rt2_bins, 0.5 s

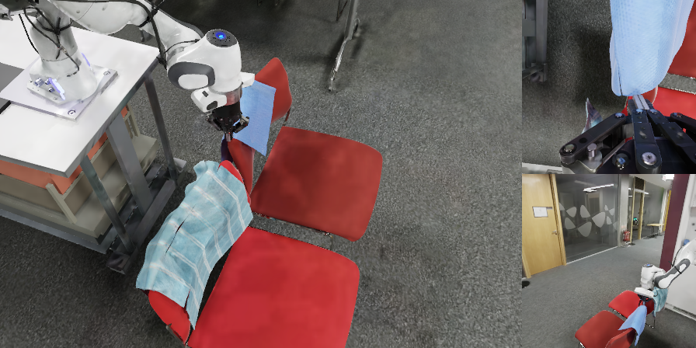R 563 -35 779, 0 0 -100, 98 18 0, 0. Camera 938 -782 1705, -21 56 -80, 94 35 0

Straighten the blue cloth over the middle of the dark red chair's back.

0 117 151 176 128 123 127 127
